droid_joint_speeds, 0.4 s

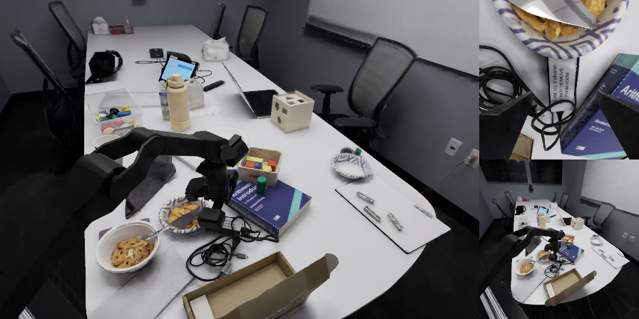R joints -1 149 120 -53 1 -112, 523 -9 70, 13 -1 -99, 92 37 12, 82. Camera 106 -337 637, 68 45 -58, 57 -82 3

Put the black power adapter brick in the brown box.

[0.00, 0.06, -0.05, 0.11, 0.00, -0.02, 0.24]
